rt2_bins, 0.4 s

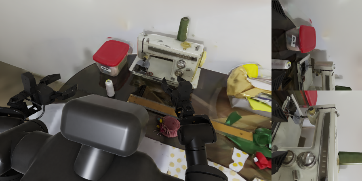R 585 -103 153, 89 42 -18, 43 -90 1, 68. L 377 348 218, 93 -24 -26, -26 -97 -2, 108. Camera -70 -112 822, 61 19 -77, 30 -95 0

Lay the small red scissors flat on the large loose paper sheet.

0 157 198 106 134 120 145 95 128 128 128 128 128 128 0
